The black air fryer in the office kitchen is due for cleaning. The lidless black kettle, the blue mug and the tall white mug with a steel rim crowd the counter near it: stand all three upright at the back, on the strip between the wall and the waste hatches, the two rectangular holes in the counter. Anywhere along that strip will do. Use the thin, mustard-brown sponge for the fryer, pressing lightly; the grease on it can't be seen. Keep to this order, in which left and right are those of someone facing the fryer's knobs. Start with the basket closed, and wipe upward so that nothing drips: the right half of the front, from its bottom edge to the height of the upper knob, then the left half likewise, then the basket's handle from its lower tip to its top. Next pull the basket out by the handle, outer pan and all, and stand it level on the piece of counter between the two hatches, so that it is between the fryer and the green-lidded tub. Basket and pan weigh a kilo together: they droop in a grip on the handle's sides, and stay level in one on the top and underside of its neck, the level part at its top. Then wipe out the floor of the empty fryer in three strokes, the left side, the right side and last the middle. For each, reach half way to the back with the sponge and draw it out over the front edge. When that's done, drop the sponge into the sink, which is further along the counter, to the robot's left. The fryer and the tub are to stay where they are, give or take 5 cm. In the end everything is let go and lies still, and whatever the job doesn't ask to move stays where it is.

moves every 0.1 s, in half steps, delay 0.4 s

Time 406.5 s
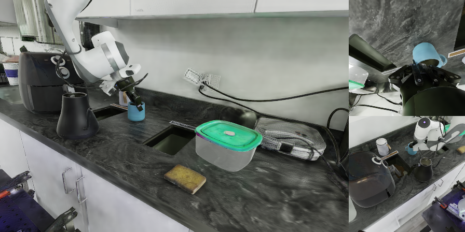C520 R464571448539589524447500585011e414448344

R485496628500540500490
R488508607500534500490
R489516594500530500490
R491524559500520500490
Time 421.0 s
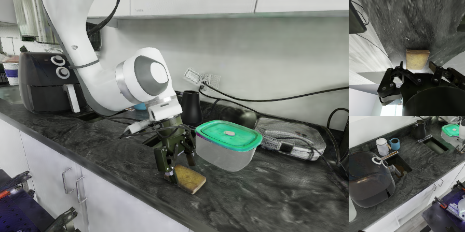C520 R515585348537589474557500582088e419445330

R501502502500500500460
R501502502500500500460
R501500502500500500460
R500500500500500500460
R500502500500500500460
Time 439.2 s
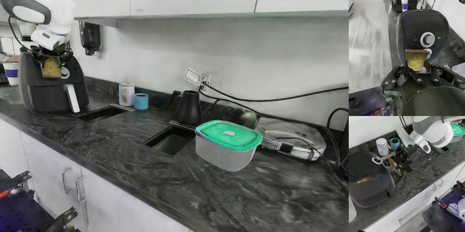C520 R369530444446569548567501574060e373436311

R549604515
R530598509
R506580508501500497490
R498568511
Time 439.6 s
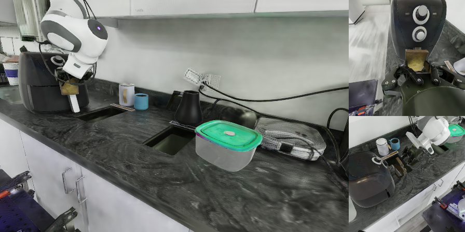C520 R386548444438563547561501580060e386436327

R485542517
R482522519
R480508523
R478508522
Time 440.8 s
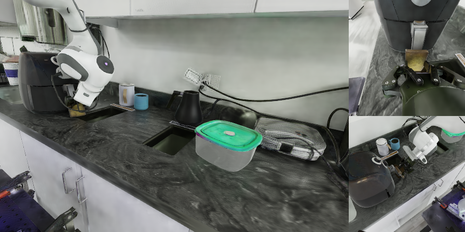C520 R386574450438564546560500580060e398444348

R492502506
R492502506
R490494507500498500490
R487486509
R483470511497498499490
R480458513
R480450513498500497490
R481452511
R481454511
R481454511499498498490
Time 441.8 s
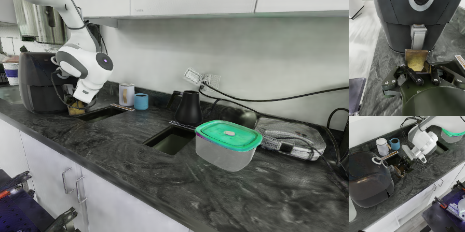C520 R385571451438565545559500581060e396443346

R483454511496498498490
R482452512
R485462510
R487476506
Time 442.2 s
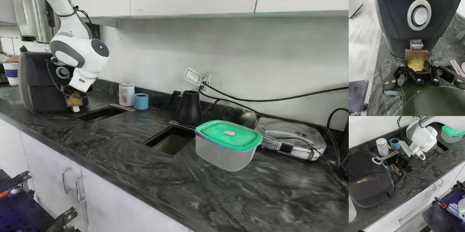C520 R382561453440566545560500580060e392440341

R493490504
R495494503
R495496503
R495496503
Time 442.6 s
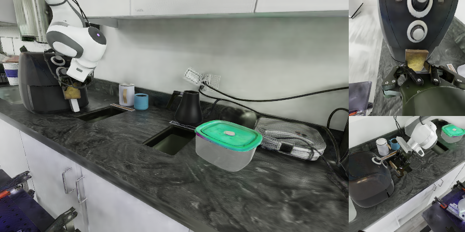C520 R380554455440567544559500581060e389439337

R495496503
R497496502
R497496502
R497496502
R503492498499500498490
R511488491
R536484471497498495490
R560488453493498490490
R585502429486494478490
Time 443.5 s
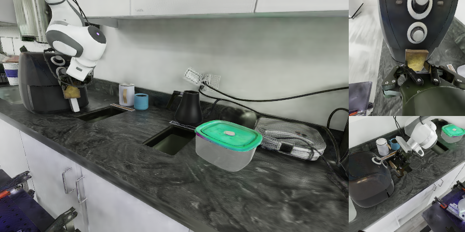C520 R379553455440568543559501581060e389439336

R590516415480488470490
R601528406475486463490
R607528404476488461490
R609528400475488459490
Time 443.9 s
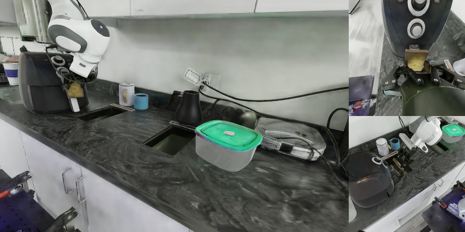C520 R388551448444573540558500582060e388437331

R607526402476486461490
R608524403476486461490
R610522402476488461490
R607520402479488461490
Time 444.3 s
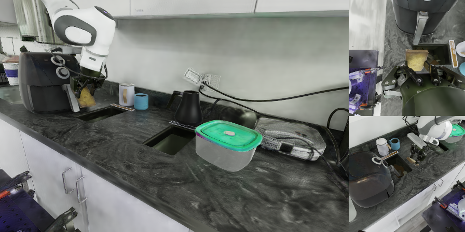C520 R409556429463590522549499587060e386436325

R609518400482488462490
R610520402483488463490
R609520400483488463490
R606522403487490466490
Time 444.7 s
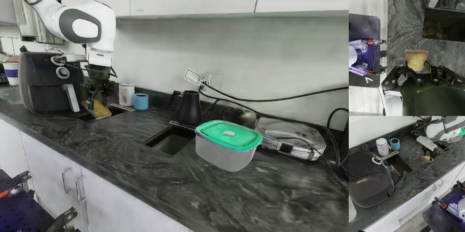C520 R432561409489599502540502592060e384435321

R605524401489492469490
R602532400494494473490
R600538404497496478490
R584554417503498486490
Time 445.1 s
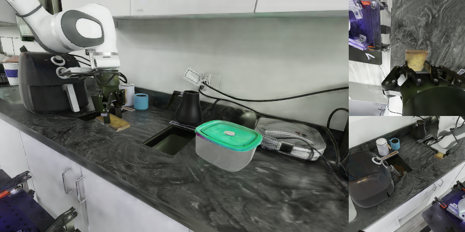C520 R454565388515598490532505595060e383435318

R569562430506500491490
R539558462504500495490
R521550481
R507528500
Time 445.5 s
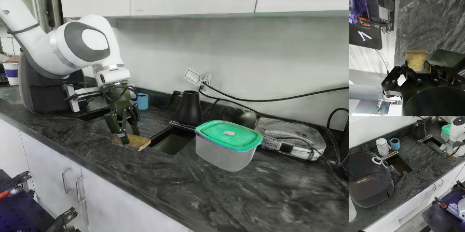C520 R475572368533594486530504595060e388435319

R504516499
R503504498
hold
hold
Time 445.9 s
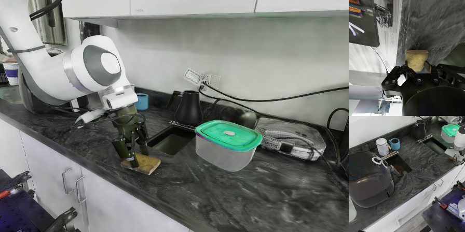C520 R482583360535593488530501595060e401437322

hold
R502500499503500501529
R500500500503500501529
R497490499500500500529
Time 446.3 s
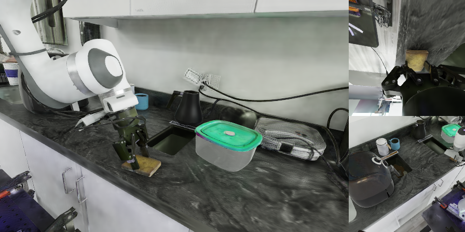C520 R482584360536593488530501595060e403438322

R494480502500500500520
R477458516490490499511
R460444527480480499500
R432442557463462496500
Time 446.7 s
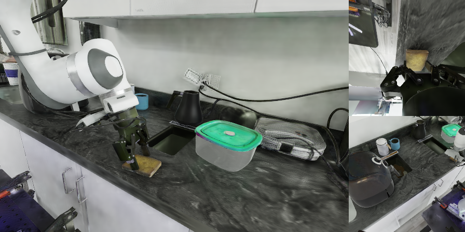C520 R483584360535593489530500595073e402438322

R416450576448444494500
R400462588442438489500
R402464590443438483500
R400472584446438476500
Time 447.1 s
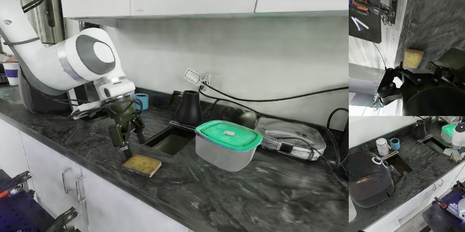C520 R477576365539591484517511598088e393436321

R397478583447436475500
R390484584452436472500
R390482581457436468500
R385486577464436464500
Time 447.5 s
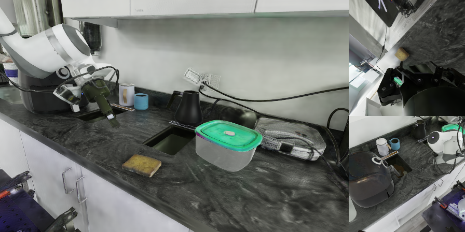C520 R456567383559575471475551582088e383436324

R387488576468436463500
R385488577474434465500
R387488579479432466500
R388486580487432466500
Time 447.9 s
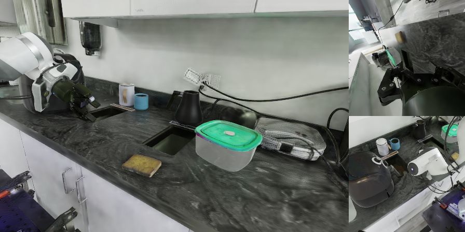C520 R432563401585550486458582540088e383438334

R387488579493432468500
R390488584500434471500
R391484585504436473500
R400484584508442480500
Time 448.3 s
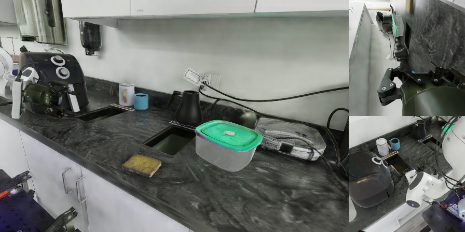C520 R407560419593526526471596504088e382442347

R404486583509446484500
R435488561508462490500
R457494541506476494500
R482496517503490498500
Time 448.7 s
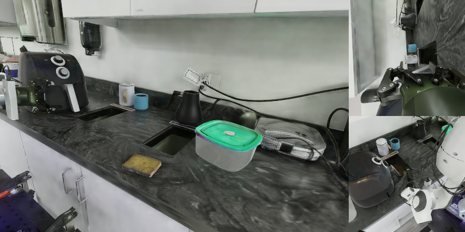C520 R381557437572508569492600496088e379447355

R495498503
R503500498
R503500498
R503500498
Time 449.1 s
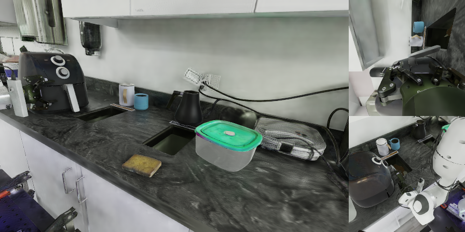C520 R368555448553500585499600500088e379449359

hold
hold
hold
R507500507
R511500517
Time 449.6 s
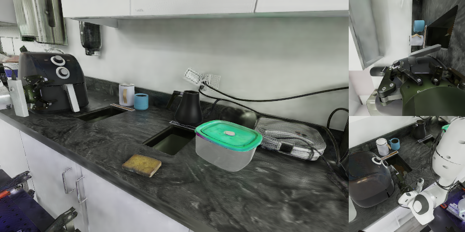C520 R368555449552500585499600500088e379449359

R522500536
R528502549
R531504554497498499500
R526504550
R516502535
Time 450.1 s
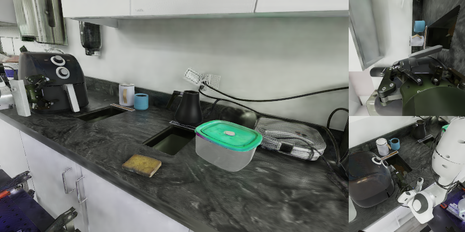C520 R370555451553500585499600501088e379449359

R511502524
R502504511
R501502504
hold
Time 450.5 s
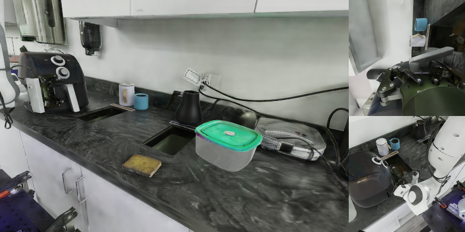C520 R376554460553500585500600500088e382450361

hold
R499502503500498500460
R499502503500498500460
R501502502500500500460
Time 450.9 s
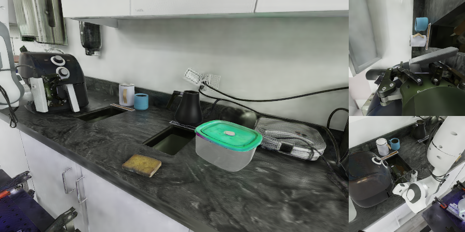C520 R377555462552500585500600500088e383451361

R501502502500500500460
R502498503500500500460
R503498501502500499460
R506502498500500500460
